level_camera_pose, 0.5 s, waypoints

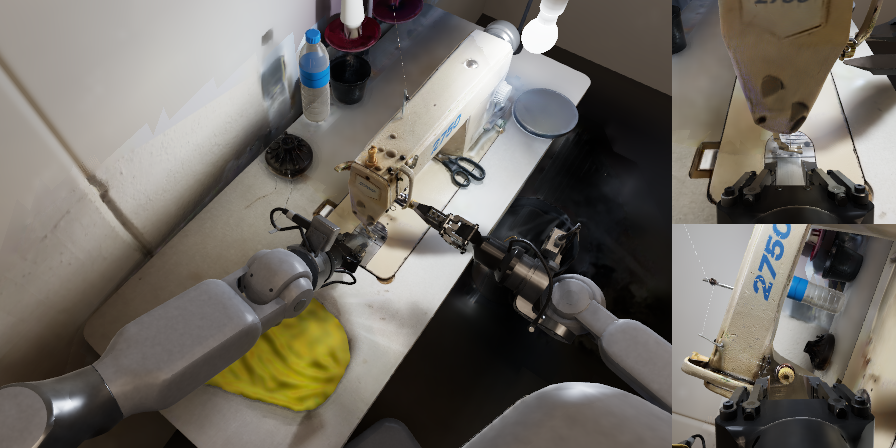R 148 725 451, -79 0 61, 21 94 27, 38. L 47 824 439, 45 67 59, 80 0 -60, 26. Camera 852, 0 87 50, 100 0 0
R537681363421500561521594527038 L512706360545567559580500440026

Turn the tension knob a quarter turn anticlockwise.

R536681363421500561521594527037 L511703359544567560580501440026
